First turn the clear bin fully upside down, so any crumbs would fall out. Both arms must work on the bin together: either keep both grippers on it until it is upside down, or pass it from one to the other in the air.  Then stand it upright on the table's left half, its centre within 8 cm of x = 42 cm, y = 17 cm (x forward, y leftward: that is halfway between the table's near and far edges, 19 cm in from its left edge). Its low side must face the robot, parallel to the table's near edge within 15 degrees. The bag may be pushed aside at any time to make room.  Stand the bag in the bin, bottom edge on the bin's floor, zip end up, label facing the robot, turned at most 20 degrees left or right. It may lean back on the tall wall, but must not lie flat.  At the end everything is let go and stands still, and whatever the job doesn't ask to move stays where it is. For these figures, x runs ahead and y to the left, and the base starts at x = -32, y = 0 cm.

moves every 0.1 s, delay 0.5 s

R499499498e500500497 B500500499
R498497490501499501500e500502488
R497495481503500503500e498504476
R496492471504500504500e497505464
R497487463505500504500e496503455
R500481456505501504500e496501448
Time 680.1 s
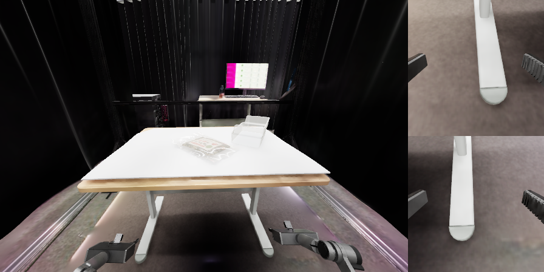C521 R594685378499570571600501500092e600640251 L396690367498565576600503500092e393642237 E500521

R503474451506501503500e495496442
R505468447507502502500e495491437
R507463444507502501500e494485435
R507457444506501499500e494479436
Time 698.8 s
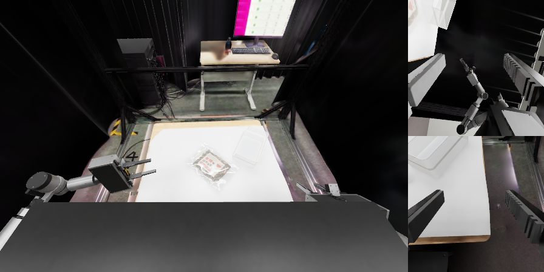C552 R598637297500570571600500499059e583609178 L449624311597500526494403522056e364622222 E500552

B518504500
B518504500
B518504500
B518504500
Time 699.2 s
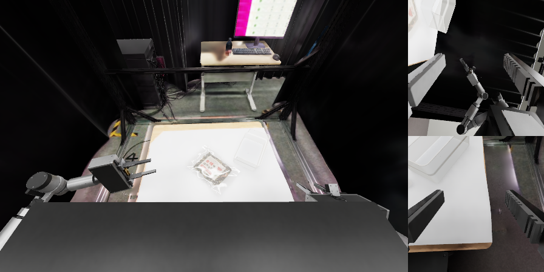C552 R597638295500570571600500499059e582611176 L448625310597500526494403522056e363623221 E500552

B518504500
B518504500
B518504500
B518504500
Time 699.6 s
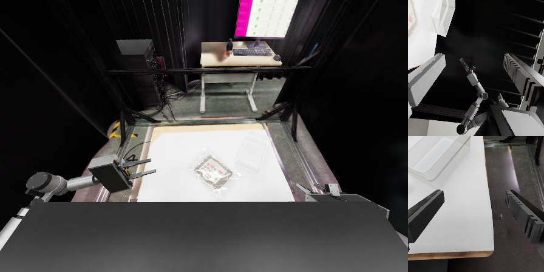C551 R599637297501570571600500499059e584609179 L450624313597500525494403522056e365622224 E500552

B518504500
B518504500
B518504500
B518504500
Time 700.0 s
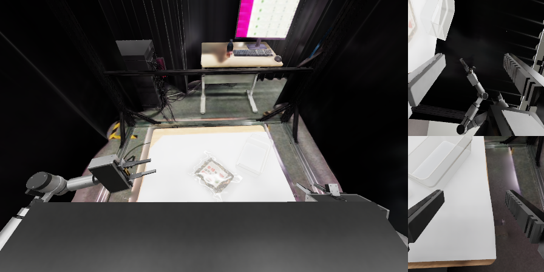C552 R600636301499570571600500501059e587609181 L451624313596500527493403522056e367622222 E500552

B518504500
B518504500
B518504500
B519504500
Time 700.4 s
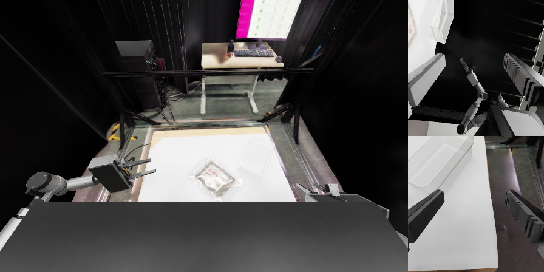C552 R601638298500570571600500500059e587610179 L452625311596500526494403522056e367623222 E500552

B519504500
B518504500
B513503500
B508502500
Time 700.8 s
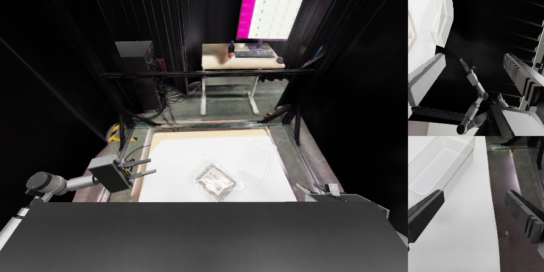C552 R602637300500570571600500500059e588610181 L453625313596500527494403522056e369623223 E500552

hold
hold
hold
hold
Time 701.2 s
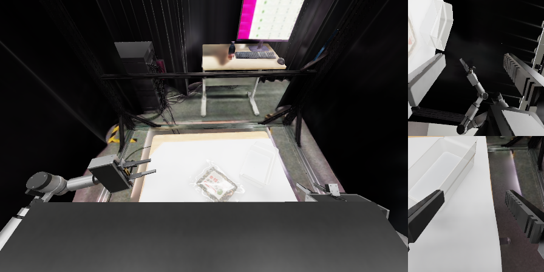C552 R598638298500570571600500499059e583611179 L449625312597500526494403522056e364623223 E500552

R498500501e500501501
R492501503500500503500e502504504
R483501507500499506500e504508508
R475502510500499508500e506513513
R468502511499499509500e508516516
R463503511498498510500e510519521
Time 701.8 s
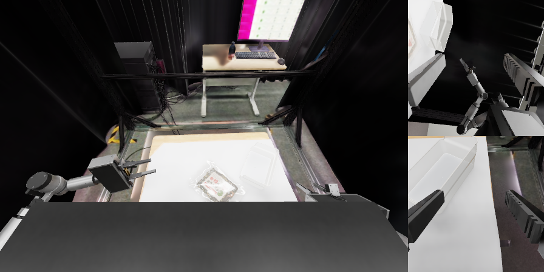C551 R598635298500570571600500499059e583608180 L449622312597500526494403522056e364620223 E500552

R459503512498497511500e511520525
R457503511497497511500e513521529
R457504509496498509500e515522533
R459505507495498507500e516521537
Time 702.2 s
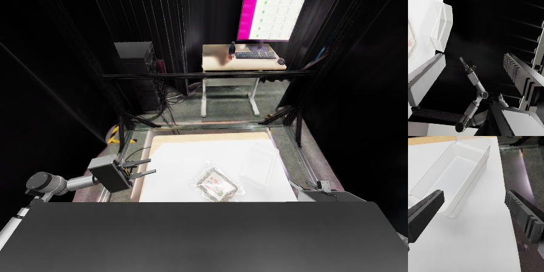C551 R590636301493570571600510500059e585612184 L449622312597500526494403522056e364620223 E500552

R463507505494498505500e517520541
R469509503494500502500e518518543
R477511502494501500500e519515544
R486512502494503497500e519512546
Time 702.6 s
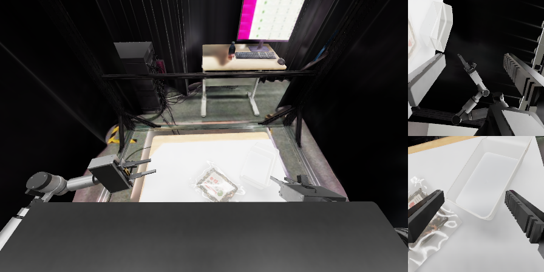C551 R572638306479571568596526502059e590621195 L449622312597500526494403522056e364620223 E500552

R495513503495505494500e520508548
R504513506498507493500e521504546
R513513509499510491500e522500544
R521511511500511490500e520498545
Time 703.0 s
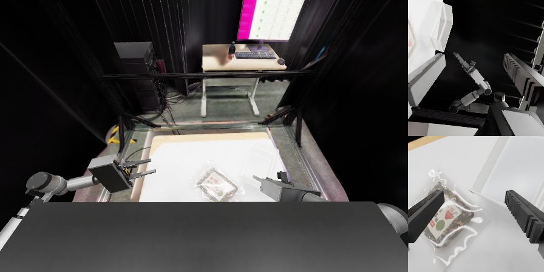C551 R556642307473575561594533500059e597629212 L449622312597500526494403522056e364620223 E500552

R527507514503512490500e520495542
R531504515505513490500e520492538
R533501516506513490500e517491536
R534498516506513491500e515490532
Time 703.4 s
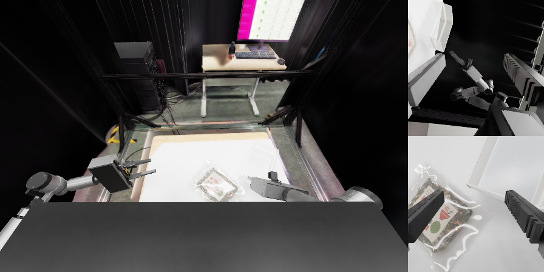C551 R555648309485581557596526489059e605632231 L449622312597500526494403522056e364620223 E500552

R532495515507512493500e514489528
R528493513507511494500e512490523
R524493511506509495500e509491518
R517494508505506497500e507493512
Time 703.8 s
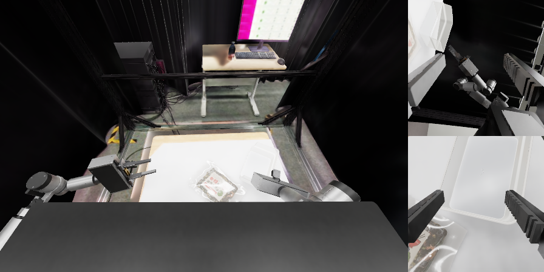C551 R566651314507579561595513471059e613630248 L449622312597500526494403522056e364620223 E500552

R510497505503503498500e505496507
R504499502e501498503
hold
hold
